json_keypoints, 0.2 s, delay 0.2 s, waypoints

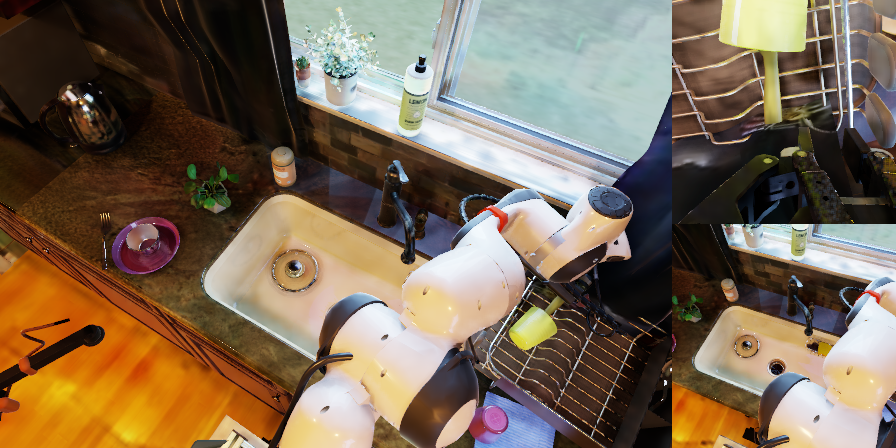R 718 -210 172, 16 -8 -98, 32 95 -3, 29. Camera 78 -28 1074, 46 29 -84, 54 -84 0
{"arm": {"points": [699.0, -200.1, 290.4, 710.4, -233.2, 173.0, 726.2, -186.4, 171.8]}}

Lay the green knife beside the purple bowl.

{"arm": {"points": [701.3, -200.9, 288.9, 711.4, -230.3, 170.4, 725.9, -183.0, 170.2]}}
